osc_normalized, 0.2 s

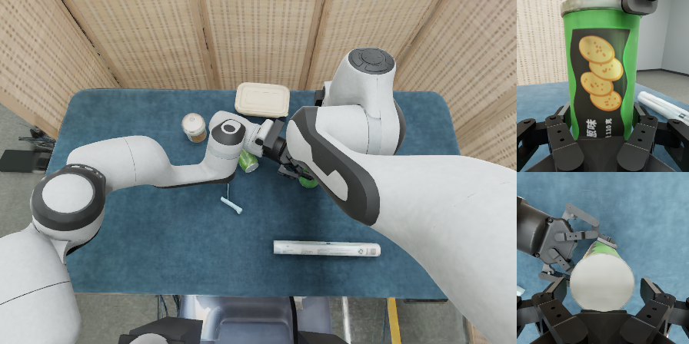R 552 -153 201, 0 0 -100, 9 -100 0, 85. L 556 -149 103, -34 -94 -6, -94 34 2, 63. Camera 224 -10 854, 37 3 -93, 9 -100 0

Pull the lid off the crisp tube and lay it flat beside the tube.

[0.002, -0.001, 0.001, 0.000, 0.000, 0.000, -1.00, 0.000, 0.000, 0.000, 0.000, 0.000, 0.000, 0.46]
